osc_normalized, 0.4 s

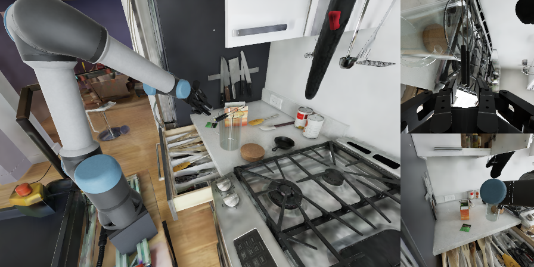R 487 27 234, 15 -89 -42, 5 -42 91, 30. Camera 40 -488 553, 50 67 -55, 76 -65 -9

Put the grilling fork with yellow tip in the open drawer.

[0.017, -0.056, -0.052, -0.102, 0.020, -0.049, 0.30]
